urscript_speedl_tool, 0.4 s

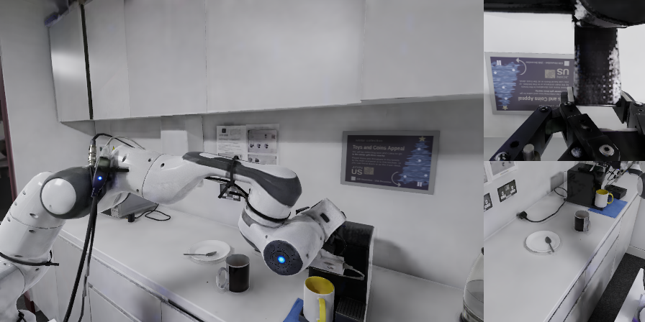R 257 236 689, 55 2 83, -84 3 55, 44. Camera 559, 0 12 99, 100 0 0

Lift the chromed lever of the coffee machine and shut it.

speedl(in_tool([-0.004, 0.002, 0.024, 0.00, 0.01, 0.01]), a=5)
rq_move(242)
